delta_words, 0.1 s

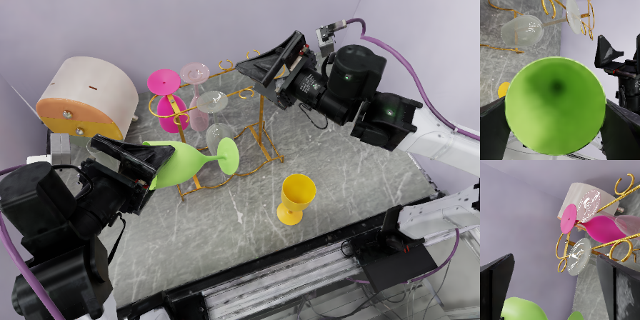R 25 409 437, -72 3 69, 37 86 35, 91. L -141 444 256, 27 32 91, 43 -89 18, 82. Camera 833, 0 86 51, 100 0 0

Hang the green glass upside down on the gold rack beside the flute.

R right 13 up 12 near 1 tipnear 9 cw 6 tipleft 12 open 1 L right 18 up 26 away 24 tipaway 5 ccw 2 tipright 14 close 40
